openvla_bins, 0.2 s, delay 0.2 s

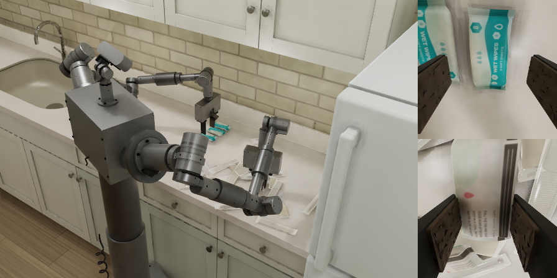R 213 182 1918, -1 83 56, 93 21 -29, 36. L -5 -53 2231, 0 82 57, -57 47 -67, 63. Camera 1275, 0 -83 -56

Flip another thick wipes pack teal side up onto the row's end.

125 114 132 144 121 138 106 135 124 119 108 123 120 207
